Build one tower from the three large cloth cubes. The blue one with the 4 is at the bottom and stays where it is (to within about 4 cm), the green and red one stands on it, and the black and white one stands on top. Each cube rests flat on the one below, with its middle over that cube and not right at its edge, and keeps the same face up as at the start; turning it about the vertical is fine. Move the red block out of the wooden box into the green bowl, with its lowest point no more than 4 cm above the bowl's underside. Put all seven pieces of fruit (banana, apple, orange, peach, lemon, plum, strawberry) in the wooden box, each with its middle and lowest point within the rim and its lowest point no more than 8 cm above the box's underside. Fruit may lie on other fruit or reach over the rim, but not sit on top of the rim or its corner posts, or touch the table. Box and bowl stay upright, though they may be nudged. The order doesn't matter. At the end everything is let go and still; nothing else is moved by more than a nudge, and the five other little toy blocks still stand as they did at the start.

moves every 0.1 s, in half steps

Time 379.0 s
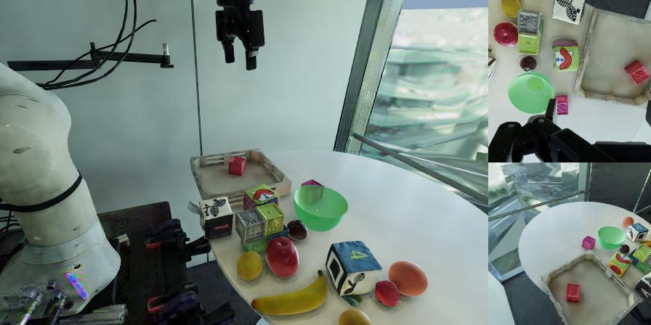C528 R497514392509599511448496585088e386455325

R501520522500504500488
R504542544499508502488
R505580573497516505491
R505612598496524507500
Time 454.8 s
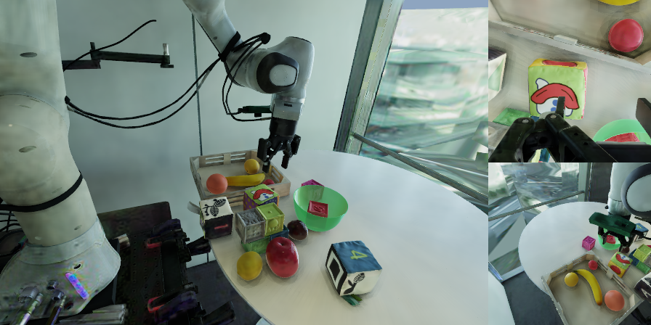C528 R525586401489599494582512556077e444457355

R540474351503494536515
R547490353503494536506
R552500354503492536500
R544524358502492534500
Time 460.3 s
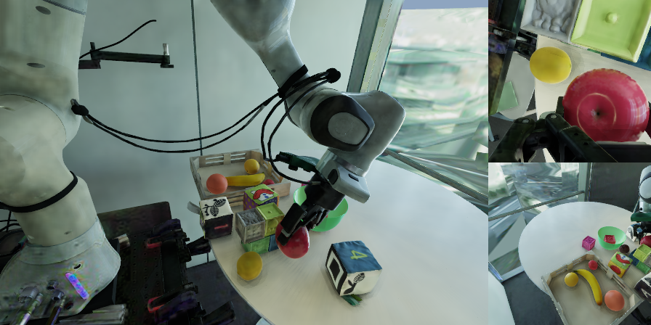C528 R529597349458590490569539561072e460465348

R556342579508496492490
R536366607509494494490
R499410642511494493490
R471444665511496493490
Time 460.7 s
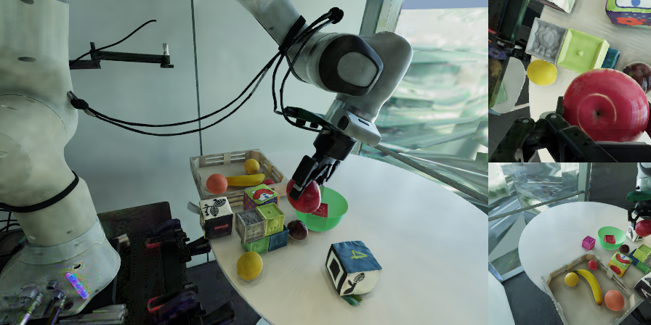C528 R534579362463593493568532565072e453460348

R445472674512496491490
R425486670512498491490
R414496664516498488490
R409498661515498486490
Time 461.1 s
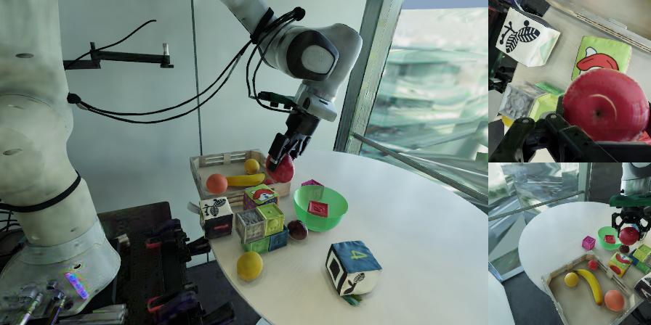C528 R524577389467594497566526571072e447458352

R408502658517498486490
R410504657517500486490
R416514656517500486490
R420524655515500486490
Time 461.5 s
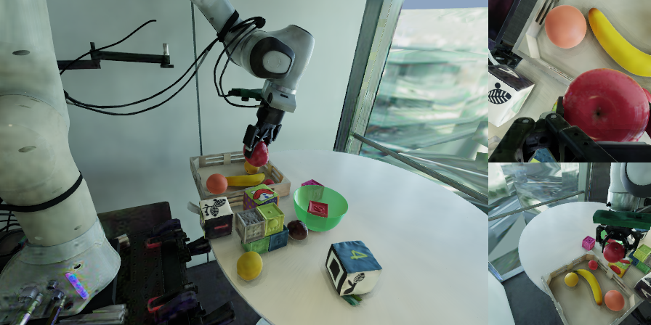C528 R508579417474596504564514576072e439455355

R427542653516500488490
R433558652514500490490
R445586641513502493490
R453610630513502495490
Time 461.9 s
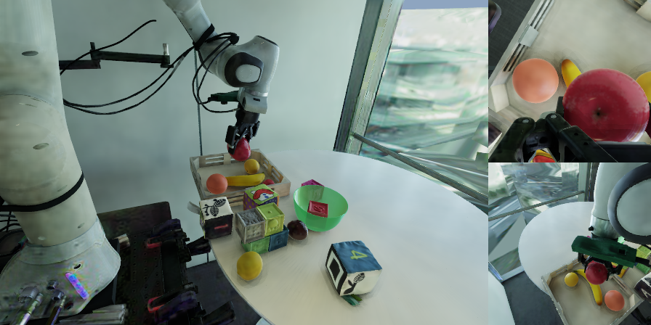C528 R495588438480597509561505579072e439457361

R469618604510504498490
R480616581506506501490
R493594557504508501490
R501572547505508503490
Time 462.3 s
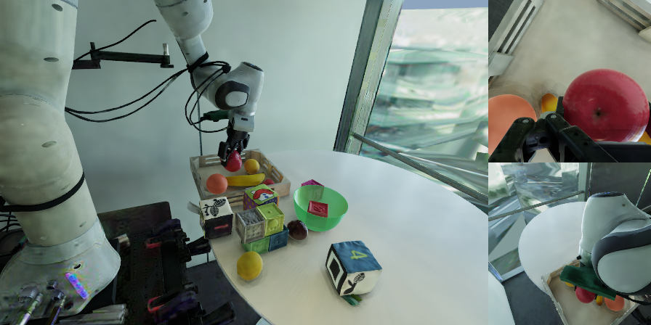C528 R489605446481598511560503580072e445463370

R506550534505508503490
R510536524505508503490
R511520522504506501490
R512508524504506501490
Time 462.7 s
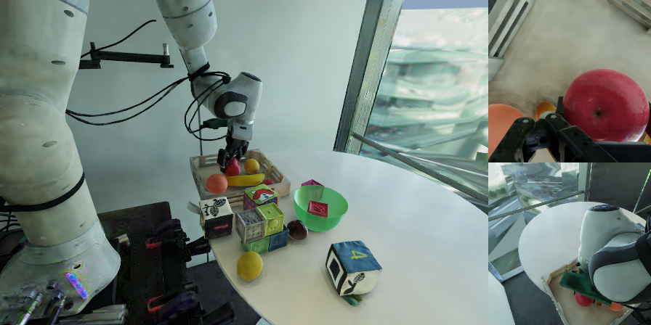C528 R489610447481598511561503579072e448465373

R512502524504504501490
R512498524504504501490
R512498524504504501490
R512498524504504501490
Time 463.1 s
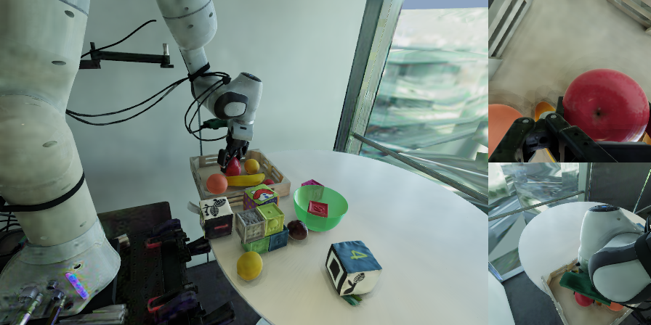C528 R489610447481598512562503579072e448466373

R509500522
R506502517
R502504510
R501504504
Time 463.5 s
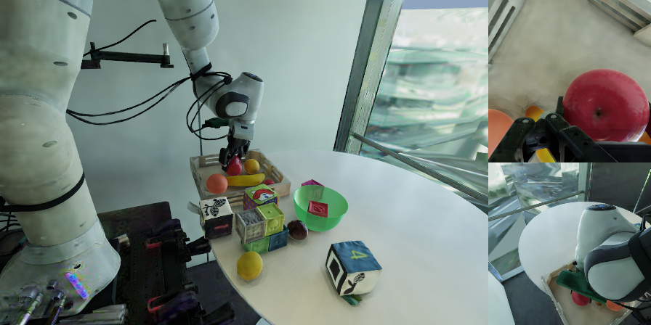C528 R490610450481597513563502578072e449467374

hold
hold
R501498498
R501496496
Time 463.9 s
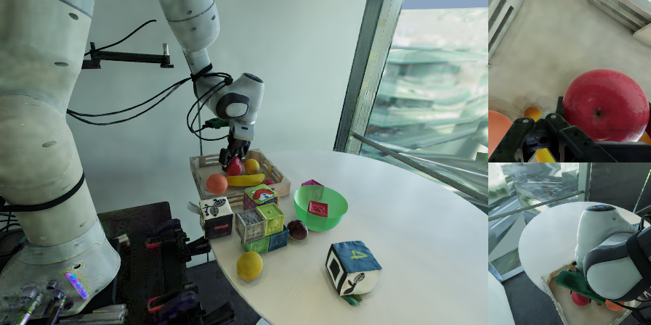C528 R490611450480597513563502578072e449467374

R500498498
R500498498
hold
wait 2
R500498498500500500516
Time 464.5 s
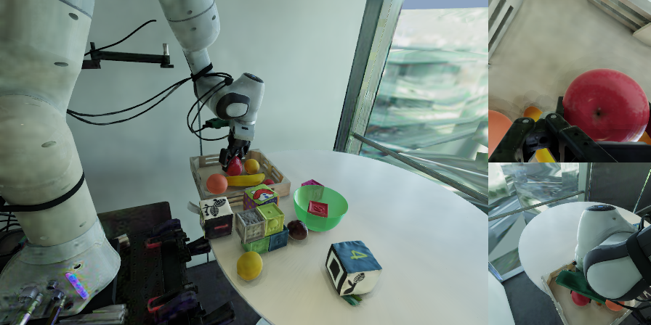C528 R490611450480597513563502578072e449467374

R500498498500500500516
R500498498500500500516
R500498498500500500509
hold
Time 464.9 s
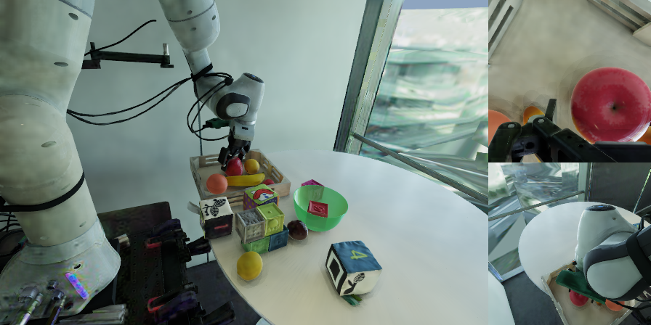C528 R490611450480597513563502578088e449467374

hold
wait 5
R501476485
R504452472
R513426435498502500500
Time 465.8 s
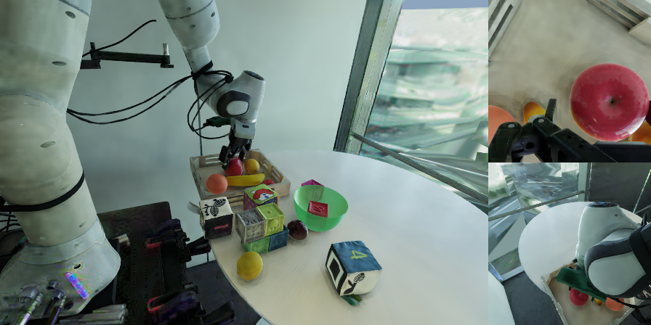C528 R492608449481597514564501577088e448465371

R518406401499504502500
R520406361498510500500
R522416334498514500500
R516430317498520499493
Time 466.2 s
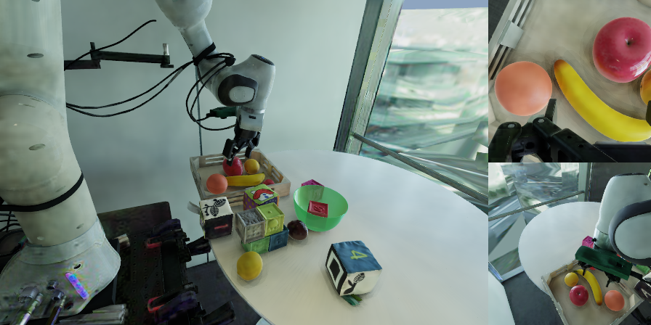C528 R497595432483597515569501572087e440457360

R508442311498524499493
R503448312498528499495
R499450313498530499500
R497450316498532499500
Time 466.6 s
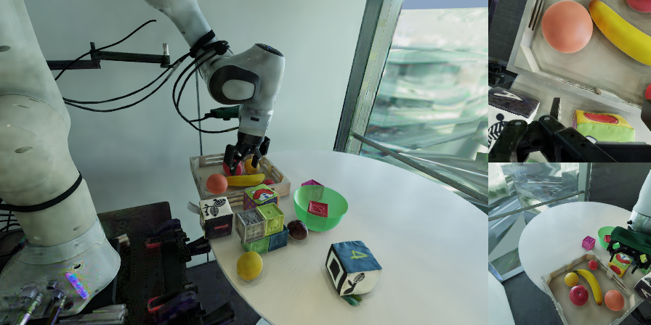C528 R501589404487598516580501560081e428451348

R496450318498532499500
R498452318497532497500
R499454315495532497500
R500460317495530497500
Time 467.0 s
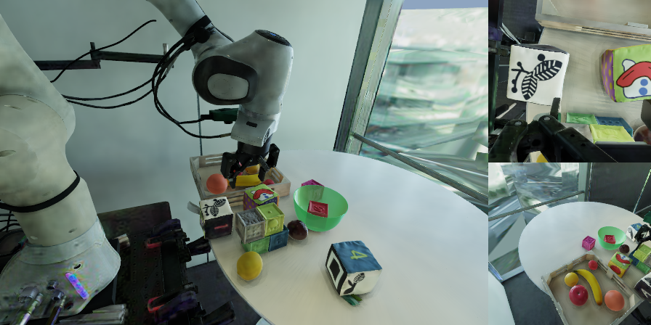C528 R503583377491598517590500543081e416449339

R502466321495530497500
R507502332496526499500
R512536343496524499500
R512580368494518501500
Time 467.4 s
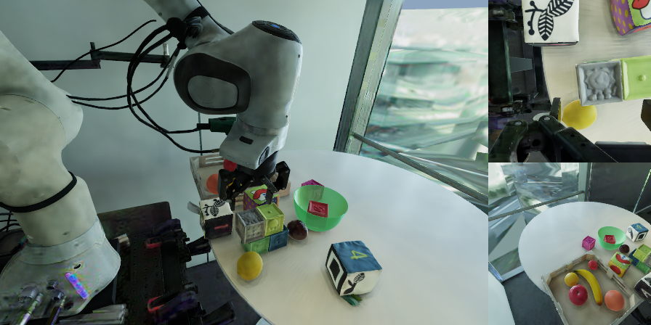C528 R505582353496598518596499527081e410449335

R516612387494516499500
R510612420492510502500
R504602446495506503500
R506568472
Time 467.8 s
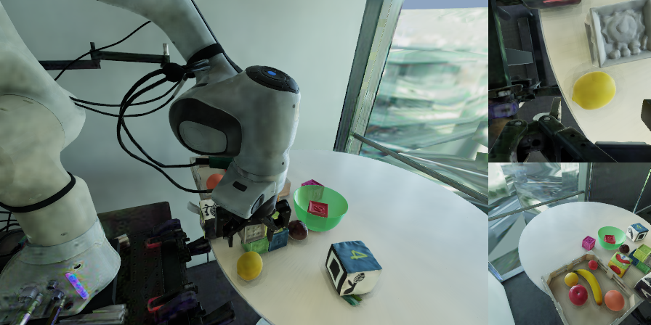C528 R504596341497599516598500520081e421450335

R509540486
R512518491
R513506495
R513504495
